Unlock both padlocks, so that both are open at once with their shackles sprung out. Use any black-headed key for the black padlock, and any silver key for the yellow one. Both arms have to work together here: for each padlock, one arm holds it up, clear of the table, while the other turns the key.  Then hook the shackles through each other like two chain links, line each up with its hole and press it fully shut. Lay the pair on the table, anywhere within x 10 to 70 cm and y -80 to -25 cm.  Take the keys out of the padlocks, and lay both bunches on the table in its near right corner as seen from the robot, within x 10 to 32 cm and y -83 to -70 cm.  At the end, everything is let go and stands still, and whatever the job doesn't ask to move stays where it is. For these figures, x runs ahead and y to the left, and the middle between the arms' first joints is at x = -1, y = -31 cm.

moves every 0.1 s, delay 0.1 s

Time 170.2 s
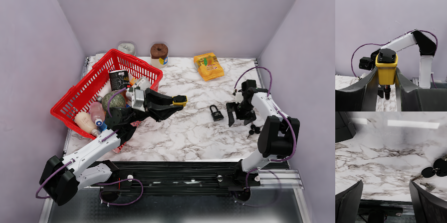C562 R596732358498600508599501514078 L516638333586451512512498401025

R467493527503493500500
R470494523502494500500
R475494519502496500500
R480494516501497500500
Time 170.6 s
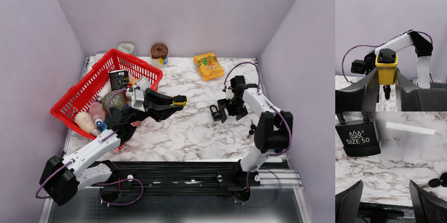C562 R587732363497600509597500523078 L516638333586451512512498401025

R482494516501497500500
R482494514501497500500
R484495511
R487494509501499500500
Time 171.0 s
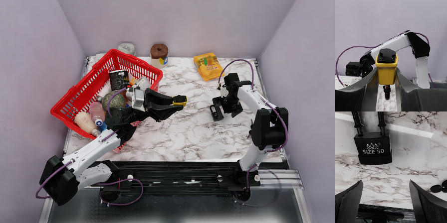C562 R582732367497600509596500528078 L516638333586451512512498401025

R490494510
R490494510501499500500
R490494510
R489495509501499500500
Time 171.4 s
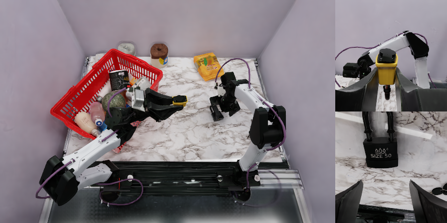C562 R580731368497600509596500529078 L516638333586451512512498401025

R492494507
R495494506
R497494506
R498494506
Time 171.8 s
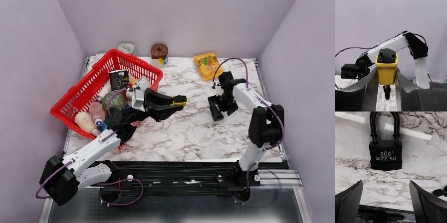C562 R578731369497600509595500531078 L516638333586451512512498401025

R498494506
R498495505
R498498502
hold
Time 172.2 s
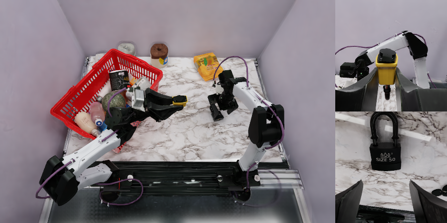C562 R578730370497599511595500530078 L516638333586451512512498401025

hold
hold
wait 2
R499510501501499500495
R498517502501499500495
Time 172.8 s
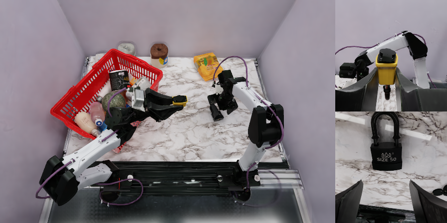C562 R577730370497599510595500530078 L516638333586451512512498401025

R498521501
R499525499
R500524499
R500521499
